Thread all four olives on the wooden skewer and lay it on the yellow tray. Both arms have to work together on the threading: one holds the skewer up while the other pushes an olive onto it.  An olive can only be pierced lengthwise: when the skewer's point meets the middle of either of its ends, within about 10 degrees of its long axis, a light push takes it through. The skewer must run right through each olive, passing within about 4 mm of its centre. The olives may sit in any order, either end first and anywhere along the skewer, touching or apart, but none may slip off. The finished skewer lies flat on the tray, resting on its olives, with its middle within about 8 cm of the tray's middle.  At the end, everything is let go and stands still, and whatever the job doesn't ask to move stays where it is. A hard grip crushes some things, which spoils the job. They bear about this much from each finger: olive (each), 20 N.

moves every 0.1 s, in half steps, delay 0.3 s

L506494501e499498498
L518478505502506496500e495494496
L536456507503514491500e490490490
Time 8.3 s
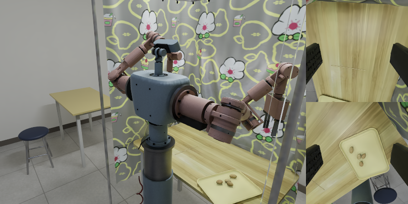C518 R655622493497600501494501400081e612591494 L531622642498600498575503566082e499504594

L552432508504520488500e487486487
L562410506507524486500e483482485
L569388506510530483500e478478481
L572366502512536482500e474476479
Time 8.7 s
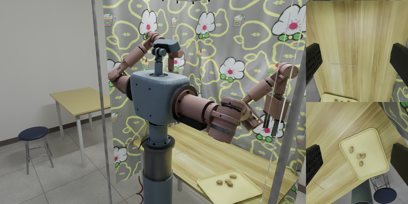C518 R655622493497600501495501400081e612591494 L536616642501600498580500560082e497502593

L570344493514540481500e471476476
L565326485517544479500e468474474
L552312474520546479500e464472472
L536300464524548481500e461474468
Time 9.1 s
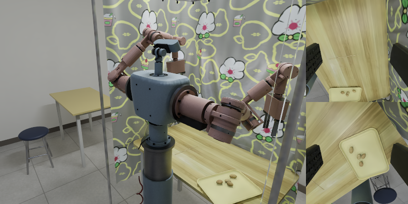C518 R655622493497600501494501400081e612591494 L552587643514599504592485535082e492498588

L518294452529550483500e459474465
L499296442532550483500e458474463
L480296429535550484500e455476463
L462308422539548486500e455478463
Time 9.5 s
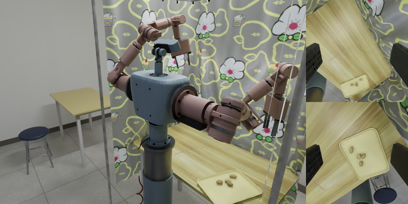C518 R655622493497600501494501400081e612591494 L559553637528596511596472502082e486493583

L442322418540546487500e455480463
L428334411541544489500e456482464
L415354410543540492500e458486463
L408376415543536492500e459488465
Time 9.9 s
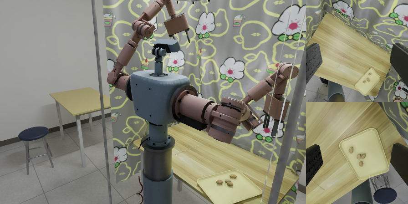C518 R655622493497600501494501400081e612591494 L553512622542588521586468460082e477488576

L405396417543532495500e460490467
L405412417538528496500e463490470
L413432429537524497500e464490476
L417444438535520498500e467492484
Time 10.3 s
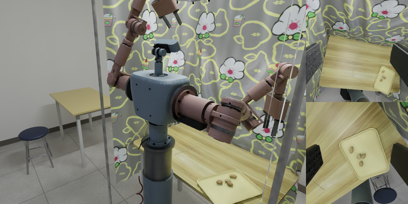C518 R655622493497600501494501400081e612591494 L535484605554577533569482429082e469486569

L429460449528516498500e469494487
L443472459523512499500e477496484
L456480472518508498500e482498488
L476488482510504500500e487498492
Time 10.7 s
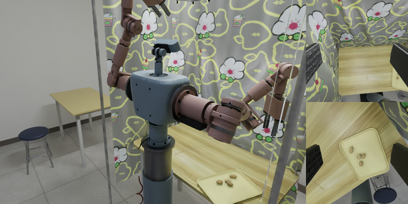C518 R655622493497600501494501400081e612591494 L517471590561567542555502417082e463485564

L492494491e489498495
Le502500499
Le510502500
Le510502500
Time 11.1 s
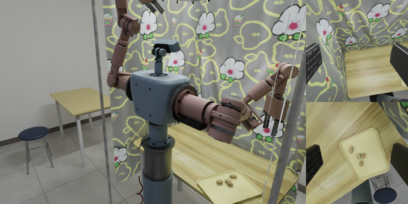C518 R655622493497600501494501400081e612591494 L509468585563563545551510415082e459484562

Le510502500
L486486483507504493500e504500502
L467472466513504487500e496500501
L432450435524508474500
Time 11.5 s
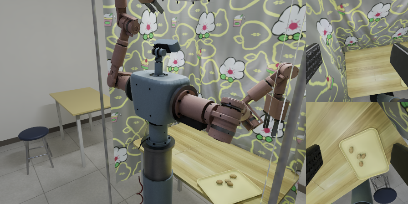C518 R655622493497600501494501400081e612591494 L509468586563563546551510415082e458484561

L402432409532512466500
Re488488511 L361420370545514452500
Re486486512 L330414340555516443500
L311436322563518440500
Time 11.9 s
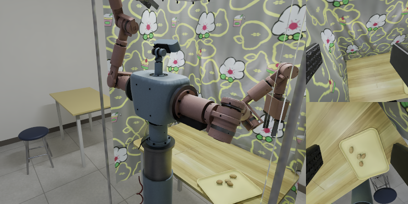C518 R655622493497600501494501400081e612591495 L499460576573548550549514414082e454484559

L300458312563516440500e369540432
L295494306566514441500e368552438
L293524307566512441500
L302562308567508442500
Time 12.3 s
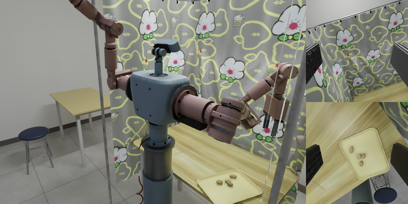C518 R655622493497600501494501400081e610590496 L464445543587495548548529417082e433488544

L307590305570506443500
L323624311572504446500e401588454
L338646320570502447500e406592465
Re492492506 L356676327572498446500
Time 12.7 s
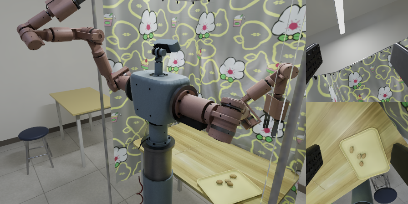C518 R655622494497600501494501400081e610590496 L418454498573435521560546434082e407503530

Re492492506 L374696332572496449500
L403718343573492450500
L425734350573490450500e453602469
L455746363571488452500e460600474
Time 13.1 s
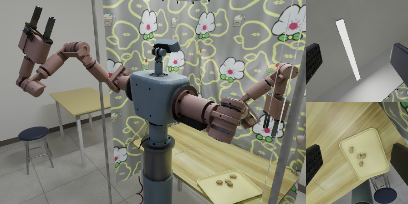C518 R655622493497600501494501400081e609589496 L391483466547413485576549456082e393520522

L478756375571486452500
L503766391572482453500
L527770404571482454500
L552774423571482454500
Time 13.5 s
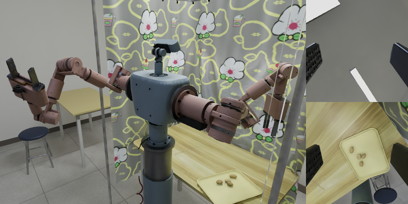C518 R655622494497600501494501400081e609589496 L377532436520421442593533486082e385540515

L572776439573480455500e495580486
L592772461573478455500e493572493
L604764482572480456500
R493510507 L619762511574482459500
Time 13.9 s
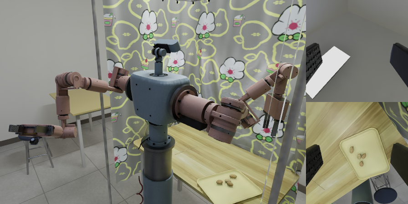C518 R655622494497600501494501400081e609589497 L384588417508456411600501509082e384557508

R486518512498498501500 L632756531577482460500e516556484
R471538525492496503475 L635740560578482462500e509546492
R459556535489496502475 L637726584578484462500
R444574545491494504489 L634708615581486466500
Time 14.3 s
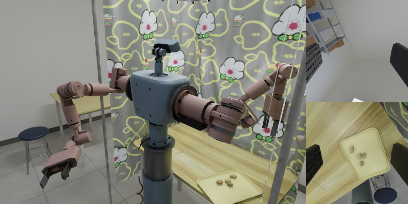C518 R654623494497600501495501400081e607590497 L405643415515505401592463513082e386570505

R437582553489492505500e454572493 L635690638583486470500e517532489
R433588555486492505500e465582480 L629660664585488471500e505524497
R436588551486492505500 L619630678585490471500
R436588551487490506500 L611596698585490476500
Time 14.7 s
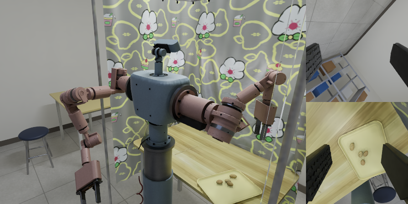C518 R645635502495600494496494400058e598597499 L434689435533552421577437491082e391577501

R436588551487490506500 L605570711585488479500
R436584541488492503500 L600530722587488479500e480534521
R437580528491494504500 L594500727587488479500e479546526
R442572503492494503500 L594464719586490478500
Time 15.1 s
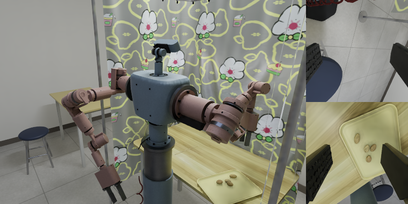C518 R632653513493599484501484401057e590611495 L458715474551580468566440455082e392582501

R446566481494496502500 L595442714585490476500
R447564461e476570451 L612424697580494472468
R448560448e480576439 L627420675572498470468e533598516
R451560439 L641430643560504471487e546612522
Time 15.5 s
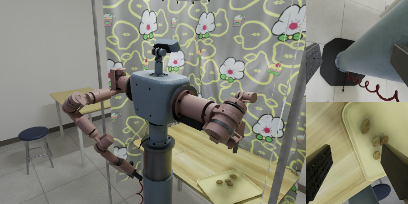C518 R618670517492597477506478403057e584622489 L481711527565569531564473428082e391595505

R451558442 L649444612549508472500
R454552447 L645464578535514476500
R460544455e489548442 L638480554524518481500
R473530470e508536451 L607492533515516487500
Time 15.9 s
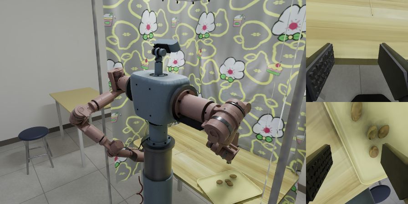C518 R608682506491597477505478403057e578635479 L509697557578535553558494419051e397615511

R487520477 L580498521510514493500
R494510487 L551500511507510495500
R497504495 L532500507503506498500e509530530
Re518504490 L515500504e502516521
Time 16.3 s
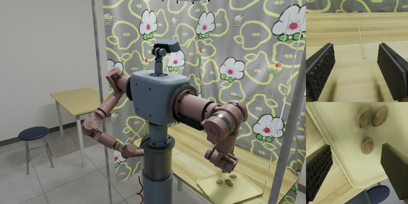C518 R601688500491597477506478403057e575643470 L530694564585521548549499413050e405631519

Re518504490 L507498503
R503500498
hold
hold
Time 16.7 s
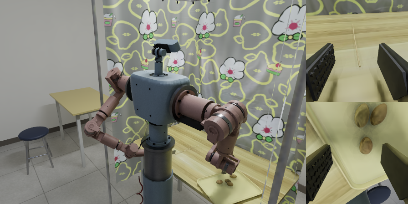C518 R601689499491597477505478403057e576644468 L536695565587520545545501411050e407636523

hold
hold
R494510492500500500477 L507504503502500499471
R489520483500502500477 L514510507502498499471
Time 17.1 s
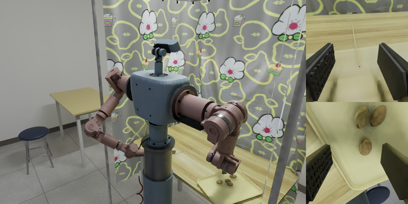C518 R601689499491597477506478403057e576644467 L536695565587520545545501411050e407636523

R483538471500504500490 L525518512500498500489
R477550463499506498500e487532446 L532524515
R480554467e494528446 L524522510e521528527
R490550478 L513518505e509524530
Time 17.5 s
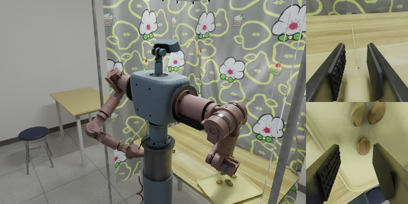C518 R600692497491597477505478403036e575646465 L538696566587519545545501411023e409638524

R495536486 L506514501
R497520492 L501508502
R499508498500500500485e514504488
R499502498500500500485e515502490
